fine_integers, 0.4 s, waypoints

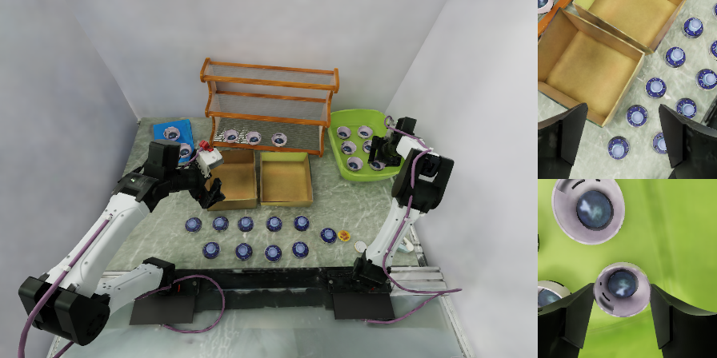R 466 -482 34, 51 -12 -85, -23 -97 0, 64. L 249 147 210, 43 -68 -59, -85 -53 0, 88. Camera -129 6 854, 53 -3 -85, -2 -100 2
46589,-48224,3416,29473,-3467,8283,6416,24905,14709,20967,21592,-11882,11005,8780

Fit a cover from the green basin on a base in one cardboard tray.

45231,-43970,11097,31201,-3935,7254,5018,26243,12401,22202,19398,-8516,12536,8780
